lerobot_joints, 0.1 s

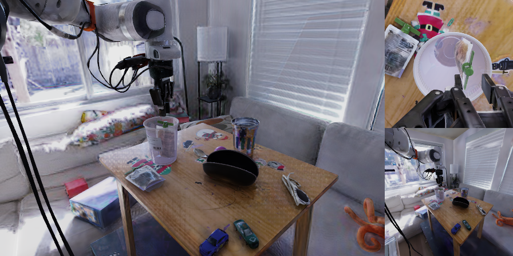R joints 1 7 14 -94 -3 101 79, 582 139 169, -1 -2 -100, 89 46 -2, 33. Camera 125 -460 415, 64 66 -38, 71 -70 -2
{"j1.pos": 0.7, "j2.pos": 7.5, "j3.pos": 14.4, "j4.pos": -94.2, "j5.pos": -3.4, "j6.pos": 100.7, "j7.pos": 78.8, "grip.pos": 37}

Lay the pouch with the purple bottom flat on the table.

{"j1.pos": 0.7, "j2.pos": 7.5, "j3.pos": 14.2, "j4.pos": -95.1, "j5.pos": -2.3, "j6.pos": 102.2, "j7.pos": 79.4, "grip.pos": 37}
